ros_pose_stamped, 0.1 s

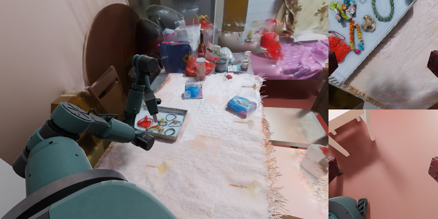R 353 -413 39, 64 1 -77, -1 -100 -3, 86. L 461 591 174, 1 1 -100, -34 -94 -1, 85. Base. Head 52 42. Camera 189 40 668, 42 67 -62, 76 -62 -16
right_pose: {position: {x: 0.3533, y: -0.4127, z: 0.0394}, orientation: {x: -0.940, y: 0.011, z: -0.340, w: 0.010}}
right_gripper: {position: 0.0860}
left_pose: {position: {x: 0.4607, y: 0.5913, z: 0.1737}, orientation: {x: -0.985, y: 0.174, z: -0.003, w: 0.005}}
left_gripper: {position: 0.0849}
base: {forward: 0.0000, left: 0.0000, turn_left: 0.000}
head: {pan: 0.910, tilt: 0.740}

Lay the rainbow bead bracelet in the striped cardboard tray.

finished: true
